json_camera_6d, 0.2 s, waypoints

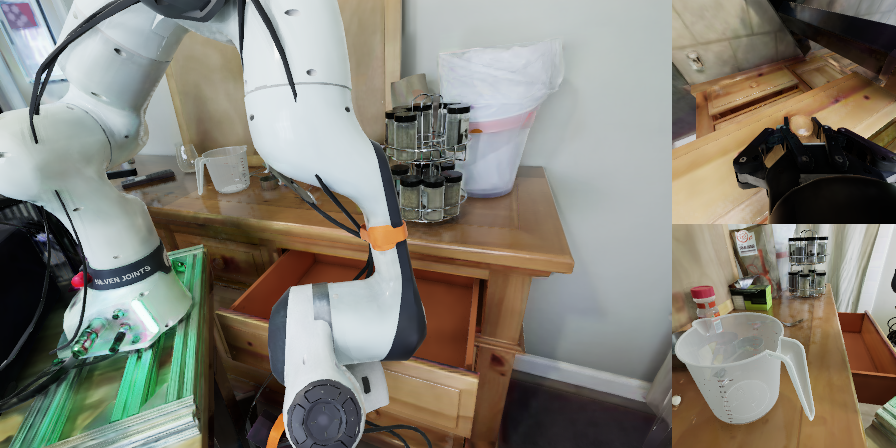R -25 292 618, -5 32 95, -85 -51 13, 43. Camera 350, -10 -88 -46
{"arm": {"position": [-0.025, 0.292, 0.618], "rotation": [-0.530, 0.795, -0.296, -0.847, -0.515, 0.134], "gripper": 0.043}}

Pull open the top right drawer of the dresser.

{"arm": {"position": [-0.022, 0.293, 0.616], "rotation": [-0.520, 0.799, -0.302, -0.853, -0.504, 0.134], "gripper": 0.082}}
